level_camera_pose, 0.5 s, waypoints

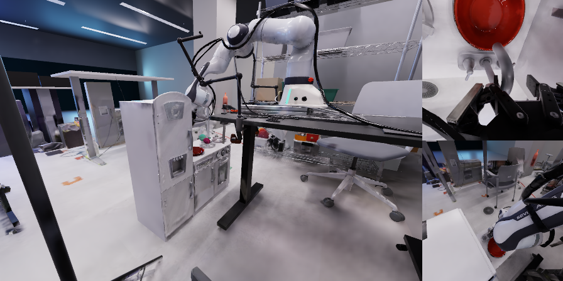R -196 285 1156, -42 90 -9, -39 -27 -88, 53. Camera 434, 0 29 96, 100 0 0
R451571539458590491461473412053

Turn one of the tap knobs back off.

R453571541458590491461473412053
